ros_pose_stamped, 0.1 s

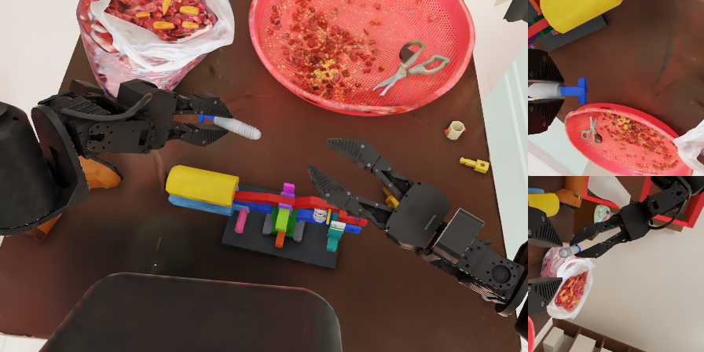R 381 -104 275, 57 82 -7, 80 -52 31, 38. L 460 60 232, 44 -57 -69, 71 -24 66, 20. Camera 73 -45 819, 45 4 -89, 9 -100 0
right_pose: {position: {x: 0.3806, y: -0.1040, z: 0.2749}, orientation: {x: -0.586, y: -0.436, z: -0.647, w: 0.220}}
right_gripper: {position: 0.0379}
left_pose: {position: {x: 0.4597, y: 0.0603, z: 0.2324}, orientation: {x: 0.787, y: 0.476, z: 0.044, w: 0.389}}
left_gripper: {position: 0.0199}

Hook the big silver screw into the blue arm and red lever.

right_pose: {position: {x: 0.3805, y: -0.1039, z: 0.2748}, orientation: {x: -0.586, y: -0.436, z: -0.647, w: 0.220}}
right_gripper: {position: 0.0373}
left_pose: {position: {x: 0.4504, y: 0.0335, z: 0.2468}, orientation: {x: 0.796, y: 0.447, z: 0.048, w: 0.405}}
left_gripper: {position: 0.0079}
